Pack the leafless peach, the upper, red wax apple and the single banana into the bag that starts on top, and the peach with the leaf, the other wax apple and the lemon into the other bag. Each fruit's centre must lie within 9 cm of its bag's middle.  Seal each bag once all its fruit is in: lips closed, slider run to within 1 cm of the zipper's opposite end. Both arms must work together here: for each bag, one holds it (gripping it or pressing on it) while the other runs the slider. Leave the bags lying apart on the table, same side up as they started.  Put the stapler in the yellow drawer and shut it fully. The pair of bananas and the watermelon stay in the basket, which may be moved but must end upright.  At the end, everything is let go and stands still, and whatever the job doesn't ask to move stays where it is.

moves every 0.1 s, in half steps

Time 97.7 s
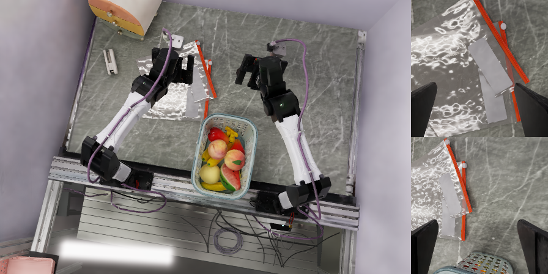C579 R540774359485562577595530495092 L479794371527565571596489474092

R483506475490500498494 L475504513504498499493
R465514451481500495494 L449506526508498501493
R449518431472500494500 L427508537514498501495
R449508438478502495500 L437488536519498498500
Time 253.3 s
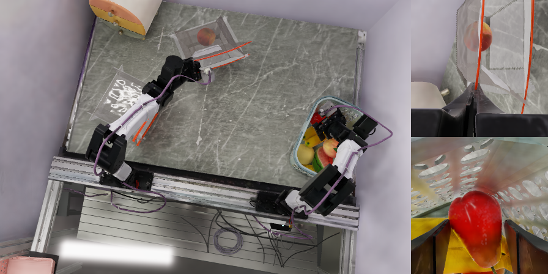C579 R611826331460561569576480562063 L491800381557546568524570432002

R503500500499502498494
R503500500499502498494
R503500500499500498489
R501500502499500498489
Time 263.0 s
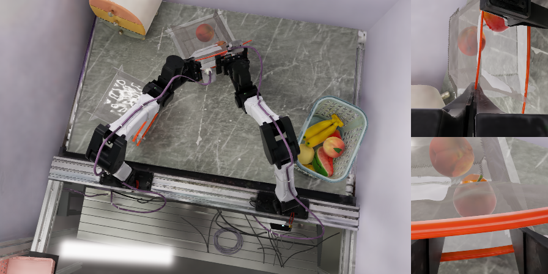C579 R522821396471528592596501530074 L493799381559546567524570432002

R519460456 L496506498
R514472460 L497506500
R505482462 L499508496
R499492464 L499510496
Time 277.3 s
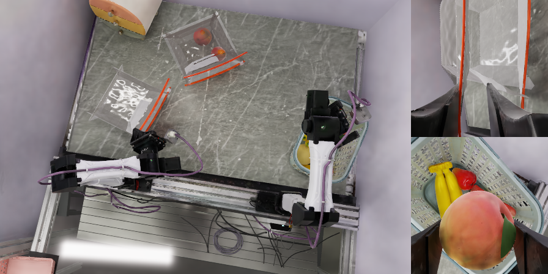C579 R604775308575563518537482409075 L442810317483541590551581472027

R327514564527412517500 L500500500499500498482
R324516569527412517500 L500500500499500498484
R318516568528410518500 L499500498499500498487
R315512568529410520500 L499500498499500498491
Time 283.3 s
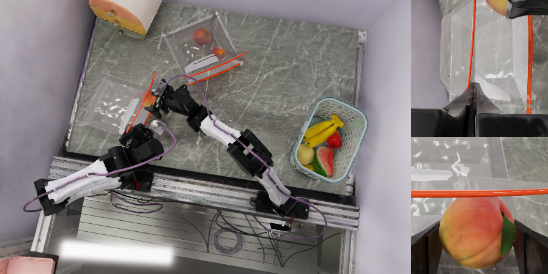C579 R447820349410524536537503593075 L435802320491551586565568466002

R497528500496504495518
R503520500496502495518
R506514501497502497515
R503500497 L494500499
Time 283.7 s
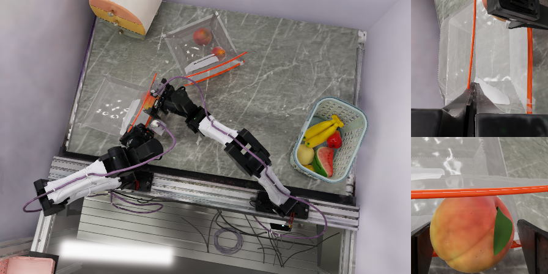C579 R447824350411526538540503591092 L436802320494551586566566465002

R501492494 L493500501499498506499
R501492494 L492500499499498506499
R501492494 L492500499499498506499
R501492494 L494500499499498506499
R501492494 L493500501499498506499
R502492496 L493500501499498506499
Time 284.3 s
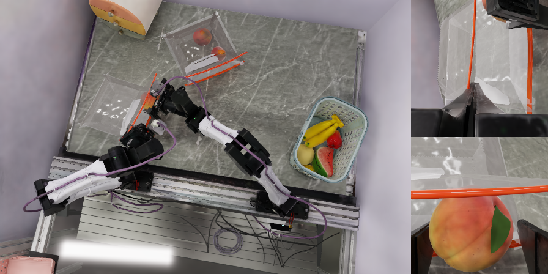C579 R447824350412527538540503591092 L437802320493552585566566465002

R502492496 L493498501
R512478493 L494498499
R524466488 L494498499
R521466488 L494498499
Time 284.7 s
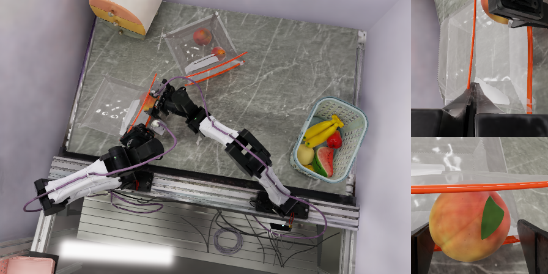C579 R448824349412528538540503592092 L436803320493552585565567465002

R518466493 L494498499
R507470499 L497496500
R508480504
R508482504
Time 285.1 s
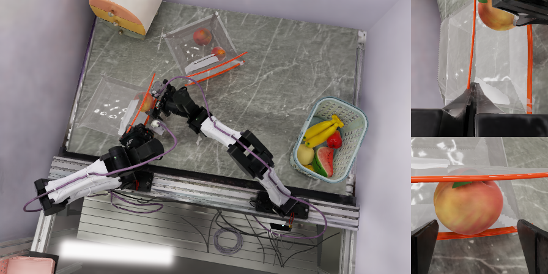C579 R449823347411529536539504592092 L435802320491551585564568465002

R507480505
R505480506
R502478506504500505500
R499480506504500505500
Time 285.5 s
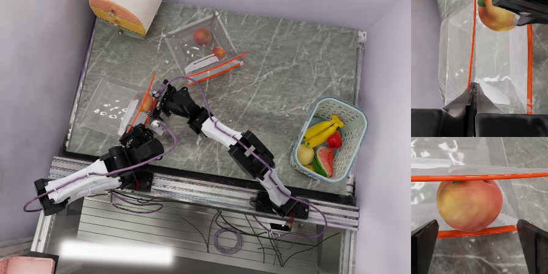C579 R449821347411528536539504592092 L435802320491551585564568465002

R500488503
R500494503
hold
hold
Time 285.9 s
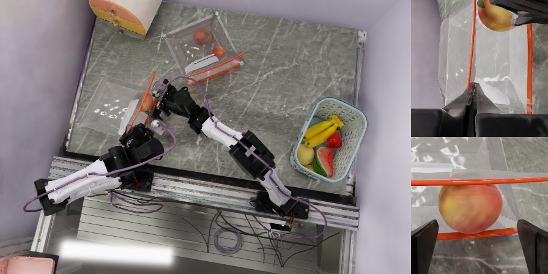C579 R449820347411527536539503592092 L436802320492551585565568466002

R512486496
R525470490
R540456483
R549442481
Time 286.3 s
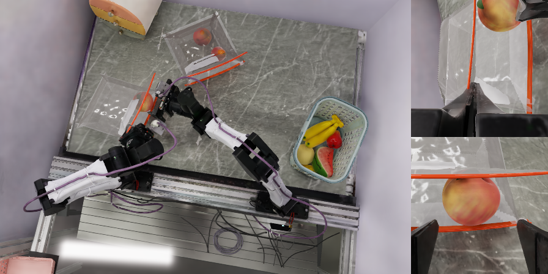C579 R453815346411526537539503592092 L436802320492551585565568466002

R562450475
R573468469
R585490462495498494500
R592500458496498493500
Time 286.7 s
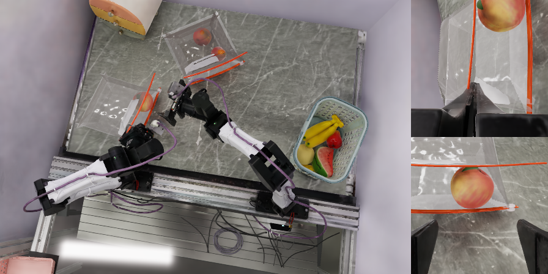C579 R465806342411524538540504592092 L436802320492551585565568466002

R616496459491518489500
R636484464489538486500
R652474469485556484495
R661472479482570481495
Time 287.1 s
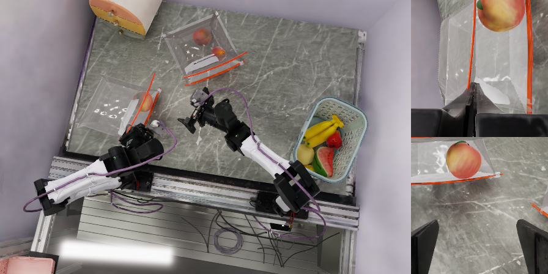C579 R486798334417526550553504585089 L436802320492551585565568466002

R668490484475576479493
R675512484470580476500
R684526482464582472495
R688532478462584472500
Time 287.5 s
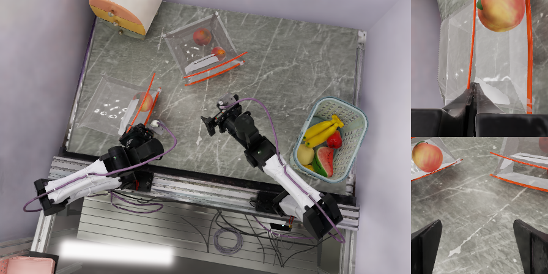C579 R509788331439531573578506562083 L436802320492551585565568466002

R690530474462584472495
R692530470462584472500
R692528467462584472495
R692518467464584472500
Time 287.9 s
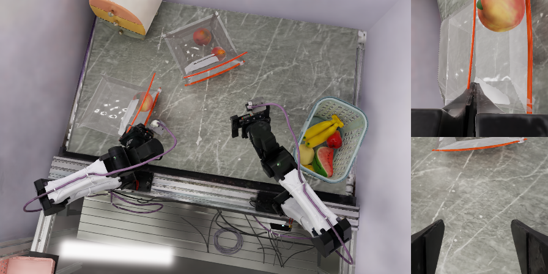C579 R536788326473545585596505528078 L436802320492551585565568465002

R691508465469582474495
R693508461470582476500
R692514457470582476495
R689516454470580476500
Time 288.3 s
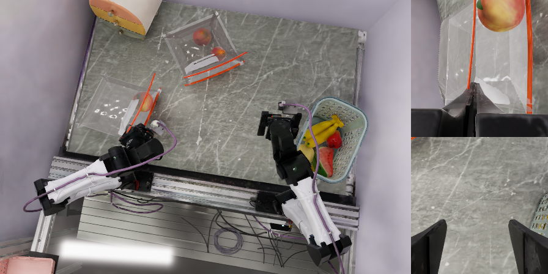C579 R564787322510555583599499489072 L436802320492551585565568465002

R685514452471580477494
R684508450471578477500
R681504450472576479494
R680500451472576479500
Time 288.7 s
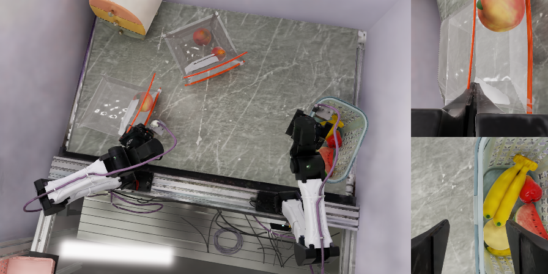C579 R592788316545560567586491451066 L436802320492551585565568465002

R677502454469574478495
R675502455468572480500
R620500467473548483500
R567496481479526486500
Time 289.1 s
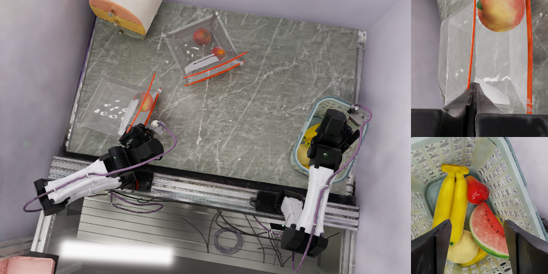C579 R615789310567562541563481425062 L436802320492551585565568465002

R523492494484506490500
R512492498487502490500
R510492500488502492500
R510494500488502492500
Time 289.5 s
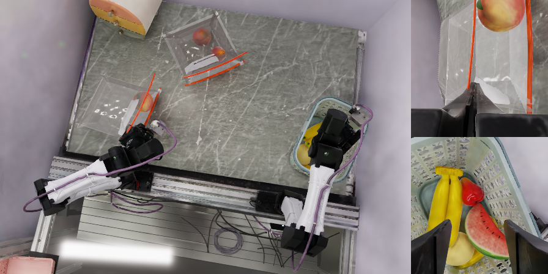C579 R617788309569561539562479425062 L436802320492551585565568465002

R507496499488502494500
R504500499489500496500
R500502497493500498500
R499504496
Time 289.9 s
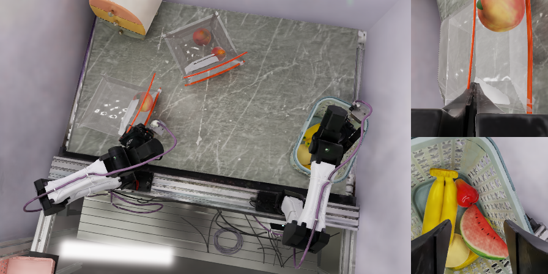C579 R618788309571561536561474425062 L436802320492551585565568465002

R497502497
hold
hold
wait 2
R445502506500494516500
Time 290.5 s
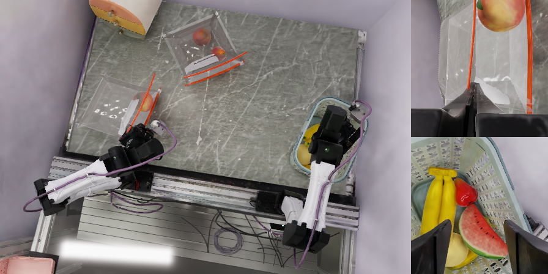C579 R617788309570561536561473426062 L436802320492551585565568465002

R395504511500488531500
R351504516498484545495
R337510512497486554495
R332522503491490559495
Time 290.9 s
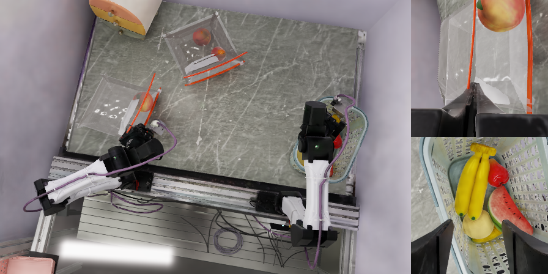C579 R597785314555570545574484435057 L436802320492551585565568465002

R328528498488492561500
R327524497488492561500
R327520497489492563500
R325516498489492563495
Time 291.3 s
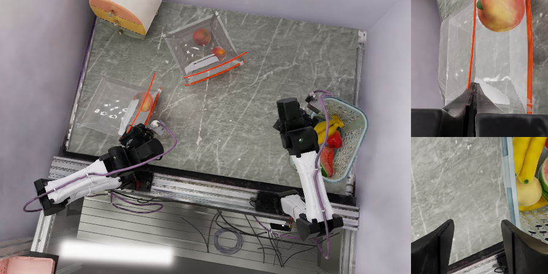C579 R571787315531583546582501443055 L436802320492551585565568465002

R325514501488492564495
R323516505487492563494
R323520508487490563500
R320522510489490563500
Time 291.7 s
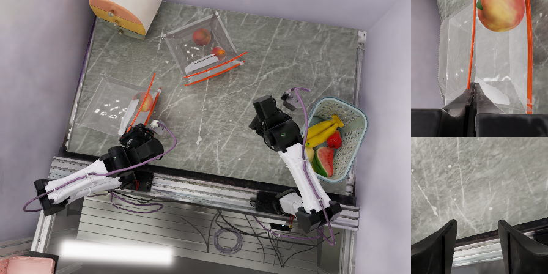C579 R547790316506590543584519450049 L436802320492551585565568465002

R318522517492490563500
R316526521493488565500
R316534521492488563500
R316542521491486562494
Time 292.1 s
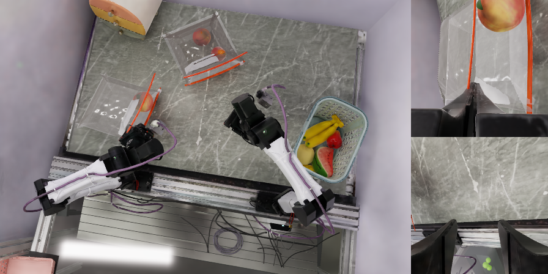C579 R522793318479589541581539456048 L436802320492551585565568465002

R315548517488484561494
R315546517489484563493
R315540517491484564500
R315536517492482563500
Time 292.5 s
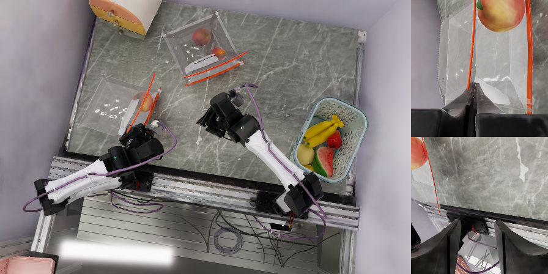C579 R497802321456582535573556460041 L436802320492551585565568465002

R313530518493482565500
R315530517493480565500
R318528514493480565500
R357530511494484549500
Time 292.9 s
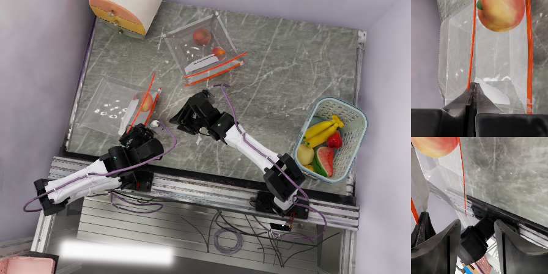C579 R472811324435571529561571464041 L436802320492551585565568465002

R394526512496490537500
R420516516499494527500
R430508521502496524500
R431514523504496520500
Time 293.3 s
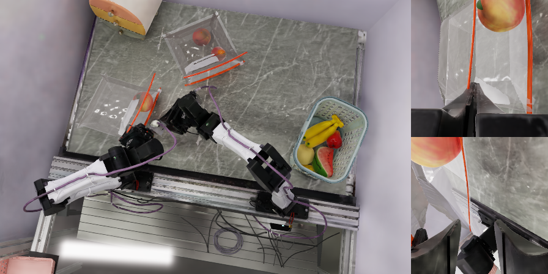C579 R461819326430566527556575464041 L436802320492551585565568465002

R434526518501496517500
R452516511500496513500
R468500505499496511500
R480482504500496513500
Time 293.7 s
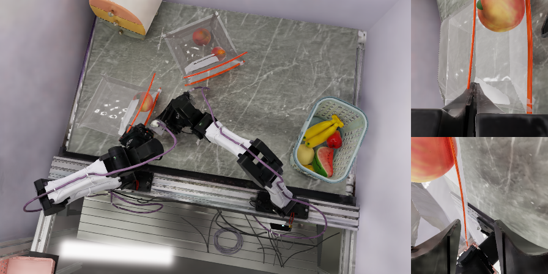C579 R456824327429565526556575464041 L436802320492551585565568465002

R483474504500496513500
R484478503500496513500
R486480501499496511500
R487484503499498508500
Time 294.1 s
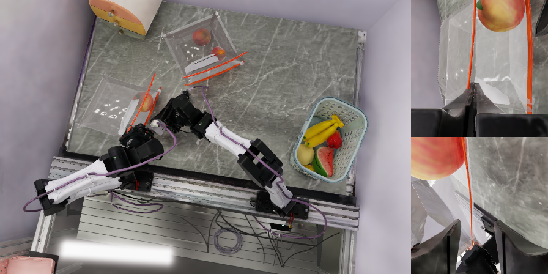C579 R455822327427563527553577465041 L436802320492551585565568465002

R491490502498498507500
R497498500
R500506497
R504510499
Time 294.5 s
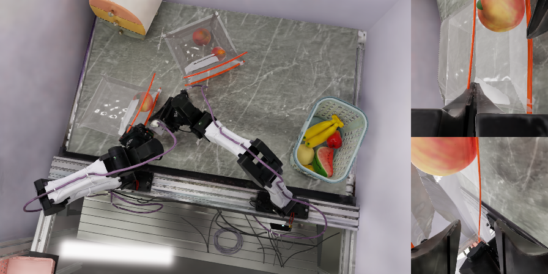C579 R453820327425560526551579465041 L436802320492551585565568465002

R506510501
R506508501
R506508501
R506506501
R506506501
R506506501
R506506501
R491518505500500497494
R476528509500500497494
